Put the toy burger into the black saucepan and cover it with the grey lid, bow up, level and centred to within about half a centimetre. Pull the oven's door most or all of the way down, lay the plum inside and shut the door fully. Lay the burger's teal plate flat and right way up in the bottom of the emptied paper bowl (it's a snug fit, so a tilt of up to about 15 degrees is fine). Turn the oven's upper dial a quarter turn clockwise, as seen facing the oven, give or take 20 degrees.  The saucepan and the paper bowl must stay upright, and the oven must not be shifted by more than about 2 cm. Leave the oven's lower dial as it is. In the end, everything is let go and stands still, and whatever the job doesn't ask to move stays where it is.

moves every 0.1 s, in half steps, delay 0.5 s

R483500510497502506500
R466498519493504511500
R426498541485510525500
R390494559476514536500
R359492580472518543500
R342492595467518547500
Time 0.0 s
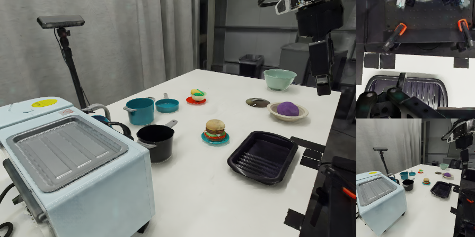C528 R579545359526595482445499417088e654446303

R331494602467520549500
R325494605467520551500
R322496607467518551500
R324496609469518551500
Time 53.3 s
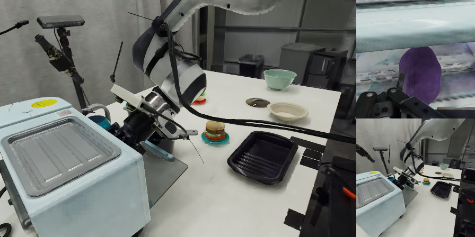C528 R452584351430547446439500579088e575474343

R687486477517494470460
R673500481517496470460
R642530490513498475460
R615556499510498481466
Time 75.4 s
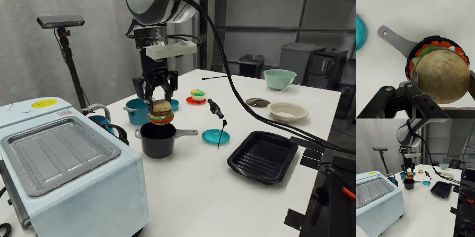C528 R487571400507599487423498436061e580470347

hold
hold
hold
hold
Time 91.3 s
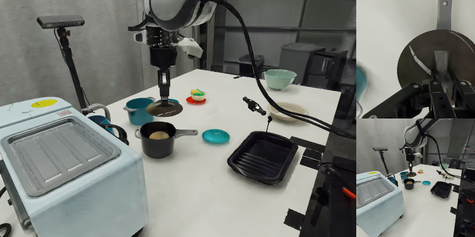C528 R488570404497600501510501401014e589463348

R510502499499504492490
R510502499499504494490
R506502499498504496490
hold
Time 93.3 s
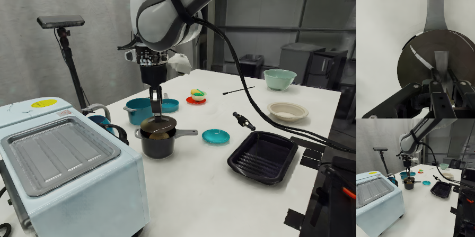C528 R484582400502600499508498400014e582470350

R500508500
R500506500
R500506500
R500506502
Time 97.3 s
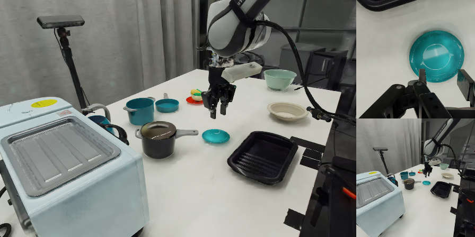C528 R534588420502600498420500440044e599457348

R473474505501504510500
R473474505501504508500
R478478504499502508500
R484484502
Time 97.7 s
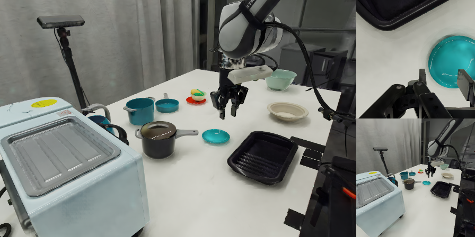C528 R543590422501600498410500457044e602455348

R488492503
R494500503
R498504504
R500504504
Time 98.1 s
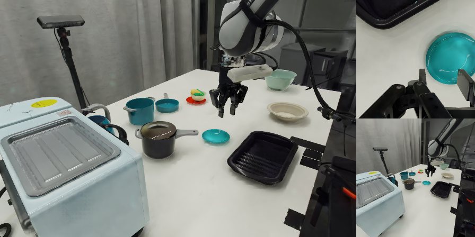C528 R542589422499600499409498459044e602455347

R500504504
R500504504
R502506504
R502506504
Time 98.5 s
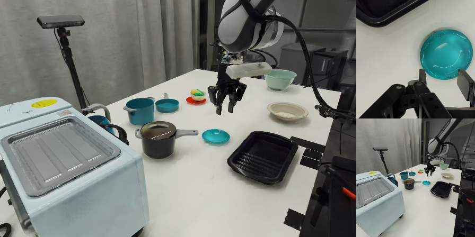C528 R539587422496600499409496460044e603454347

R502504502
hold
hold
hold
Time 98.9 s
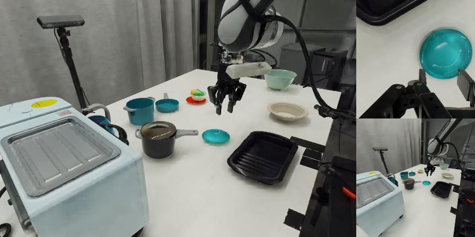C528 R539587422496600499409495459044e603454347

hold
hold
hold
hold
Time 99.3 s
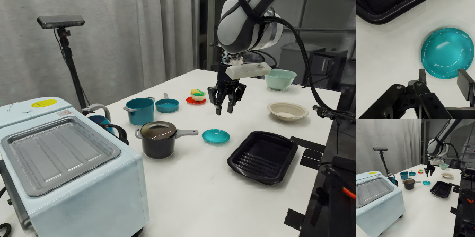C528 R539587423496600498409496459044e603455347

R504518500
R510536503
R514566505
R515590510
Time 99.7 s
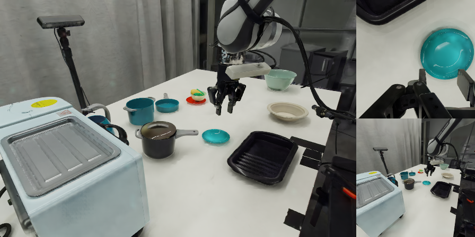C528 R539587423496600498409496459044e602455348

R511594511
R505586511
R499570508
R495556508506498503500
R491544509506498503500
R491538511506500503500
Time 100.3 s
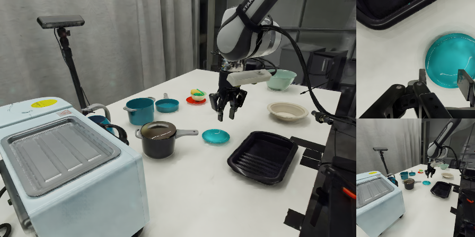C528 R542595422497600496409496459044e600457350

R493526511506500503500
R493518513506500503500
R493510511508500503500
R493504511508500505500
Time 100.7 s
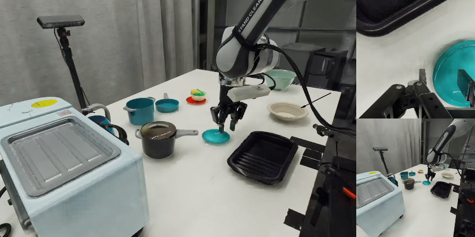C528 R543605422498600495409496459044e597462355

R495502512506500503500
R495502510506500503500
R497504506
R500504504
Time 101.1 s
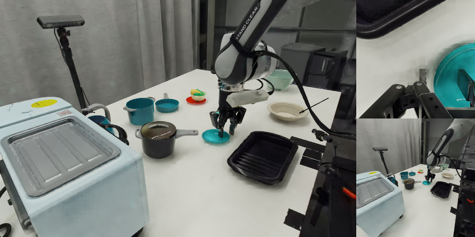C528 R542609422498600495409496459044e595464356

hold
hold
R502500496
R502498496
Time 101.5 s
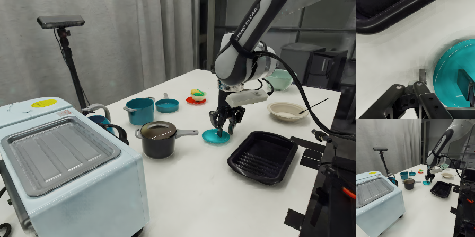C528 R542609423497600497409496459044e594464357

R502498496
R502498496
R502498496
R502498496
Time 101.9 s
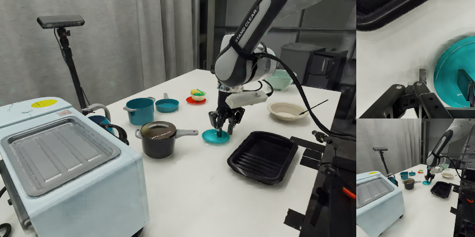C528 R541610424497600498409496459044e594465357

R502498496
R502498496500500500460
R502498496500500500460
R504498496500500500460
R506502497500500500470
R506502499500500500478
R504504500498500500479
R504504500498500500479
R504504500
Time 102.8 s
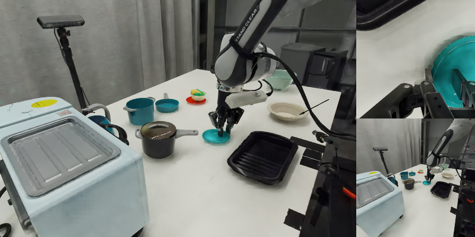C528 R541610424496600498409496459026e594464357

R504504500
R504502500
R504502500
hold
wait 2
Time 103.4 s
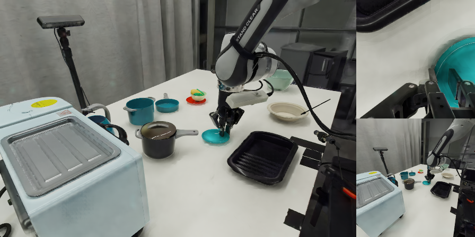C528 R541609423496600499409496459022e594464356

hold
hold
hold
R500484498
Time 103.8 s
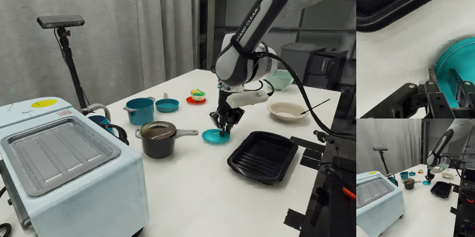C528 R542609424496600498409496459022e595464356

R500464498
R502422500
R504382502500502498490
R521362512502506498490
R538356520504512498481
R573380531506522499482
R599406536506530497482
R632438547504538496490
R649458555504544496490
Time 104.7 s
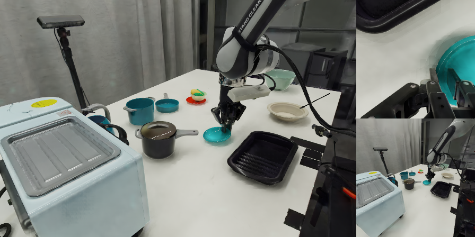C528 R543603423496600496409495459019e598461354

R661468560504548496490
R661472562504550496490
R654470564504550496490
R650470565504550496490
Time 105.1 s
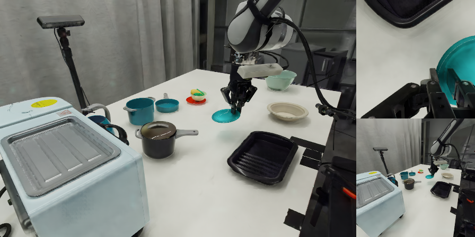C528 R551589428496600497406495467018e605454349

R648470565504550496490
R648470567504550498490
R634472566504548498490
R620472566504544498490
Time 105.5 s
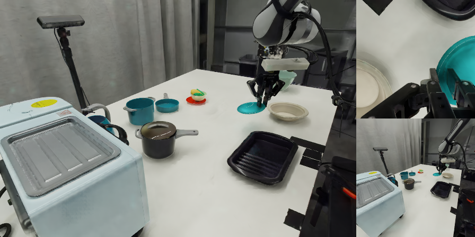C528 R580587438497600497400497492018e613452350

R583476559504534500490
R551480553502526500490
R518484542502518500490
R498484536502512498490
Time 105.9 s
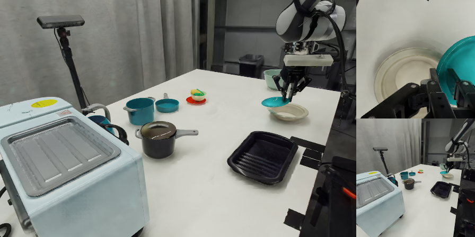C528 R606586446499600499401499516018e618452352

R487484531502508498490
R485484527502506498490
R485482527
R485482525
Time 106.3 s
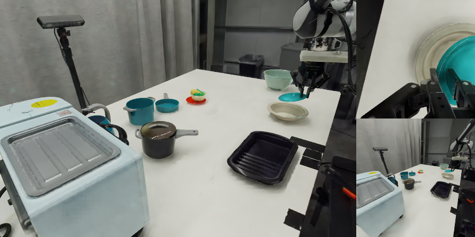C528 R622585451498600499405499531018e622452354

R488484521
R495490514
R501496506
R506500503
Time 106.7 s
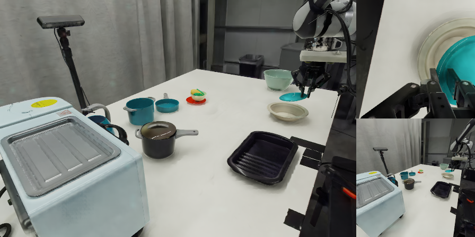C528 R623585452499600499406499533018e621453355

R504502498
hold
hold
hold
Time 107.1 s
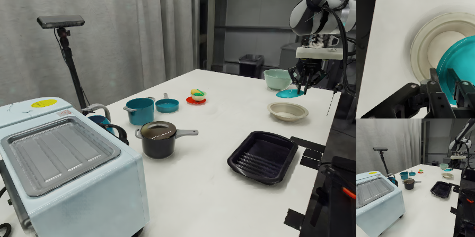C528 R620583455499600500406499535018e621453355

hold
R502518498
R502538498
R502566498
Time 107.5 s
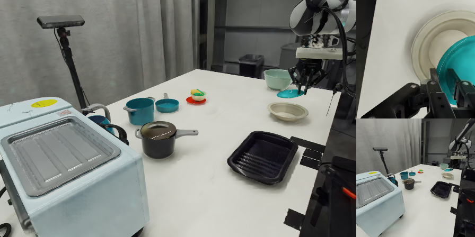C528 R621583455499600500406499535018e620453356

R500588502
R497592506506498503490
R497588508506496505490
R499572508506496505490
R501558508506498505490
R501534510508498505490
R499518512508498505490
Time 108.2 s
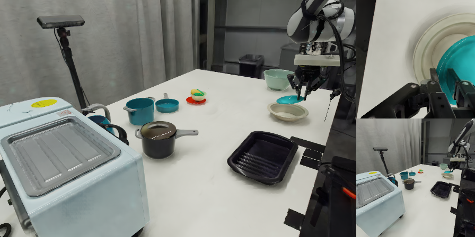C528 R621590454500600498407501536018e618456359

R499506514508498505490
R497500512508498505490
R497500512506498505490
R497500512506498505490
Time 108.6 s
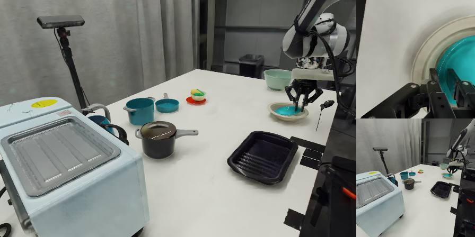C528 R621601454501600497407501536018e616460364

R499502508506498505490
R499500506
R500502500
hold
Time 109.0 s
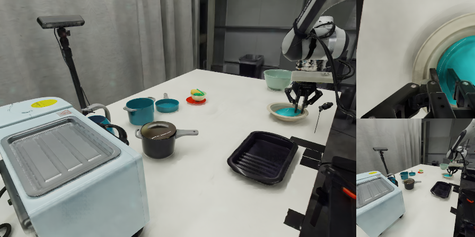C528 R621603454500600498407501536018e615461366

R498502496
R499500494
R501500494
R502500496
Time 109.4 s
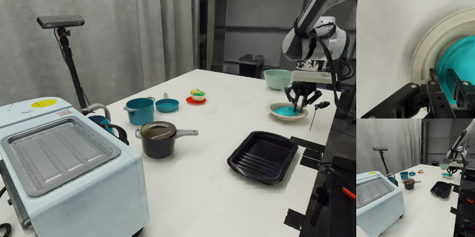C528 R621603456498600501406498535018e616461366

hold
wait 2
R500498498500500498514
R500496498500500498506
R500496498500500498506
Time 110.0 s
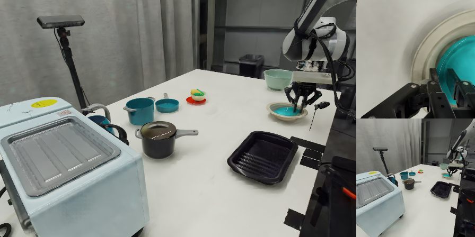C528 R621603455498600501406498535018e616461366

hold
R500482498
R502468498
R502438498
R503414494
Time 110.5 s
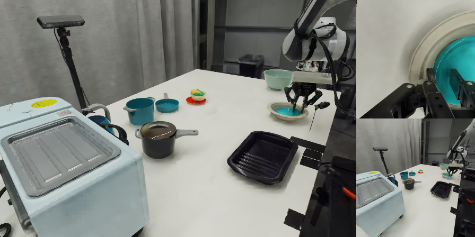C528 R621603455498600501406498535026e616461366

R501394488
R502382484494502499500
R502382480494502499540
R504388480494502499540
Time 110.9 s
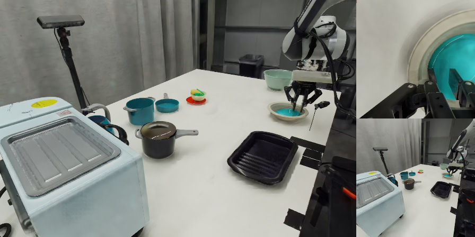C528 R621601456498600502406498534023e616460365

R504412480492502497540
R506436482492502497540
R505464486492502495540
R507484491494502495533
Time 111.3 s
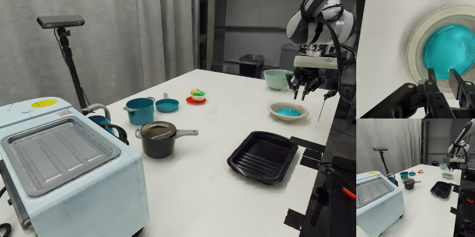C528 R620587458498600504406497534025e619455358

R507494493495502493523
R509498493493502493513
R509498493492502495500
R509498493494502495500
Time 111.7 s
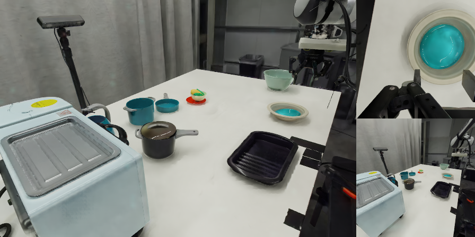C528 R620574456496600503406495534060e623450351

R508496497496502496500
R504494500
R500494502
R498496504
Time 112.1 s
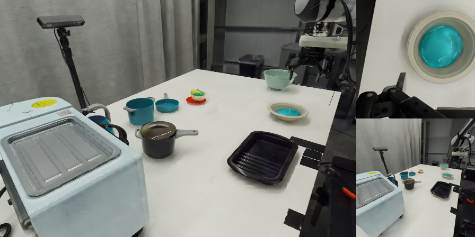C528 R620573456497600503406496534088e624450350

R500498504
hold
hold
hold
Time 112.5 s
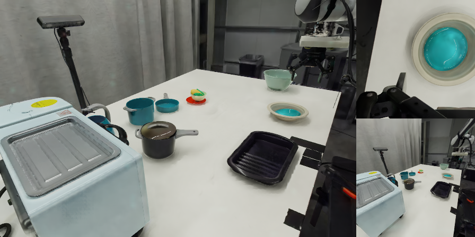C528 R621573455498600501406498535088e624450350

hold
hold
hold
hold
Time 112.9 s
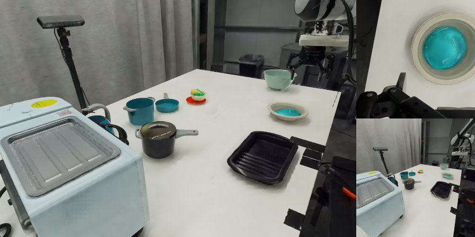C528 R621573455499600501406498535088e624450350

hold
hold
hold
hold
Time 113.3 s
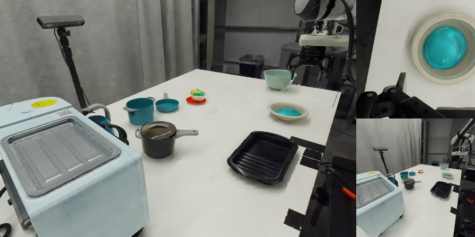C528 R621573455499600501406498535088e624450350

hold
hold
hold
hold
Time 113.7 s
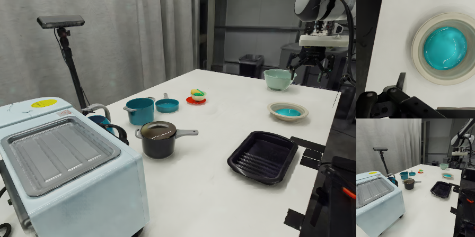C528 R621573455499600501406499535088e623450350

done
